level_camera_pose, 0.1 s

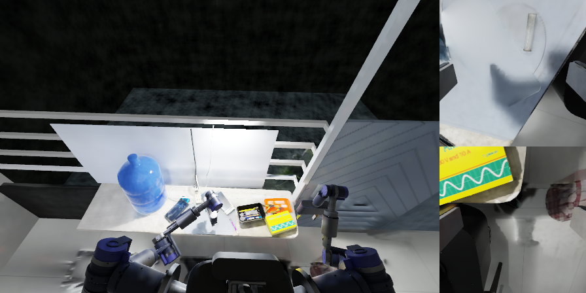R 553 1138 515, 0 100 -1, 100 0 -2, 90. L -45 1268 565, -1 100 -1, 38 0 -93, 90. Camera 1354, 1 71 70, 100 -1 0
R638785379500600499600500498090 L489817391499600499538500407090

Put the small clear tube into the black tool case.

L496818389499600499533500405090
